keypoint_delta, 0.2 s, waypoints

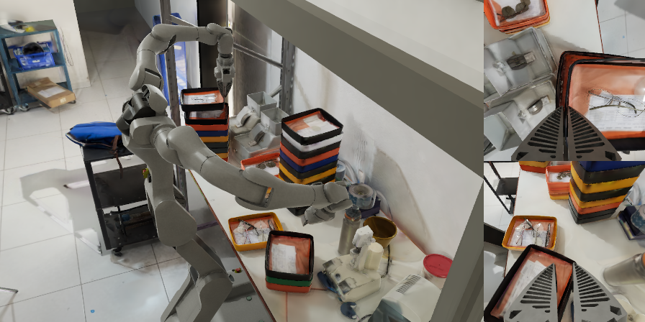R 257 1179 1304, -15 83 54, 96 -1 27, 29. L -91 1036 2124, -5 97 22, -99 -2 -12, 5. Camera 1410, 0 56 83, 100 0 0

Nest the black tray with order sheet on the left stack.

R500499501494501498503501500 L510505495505500500495500500
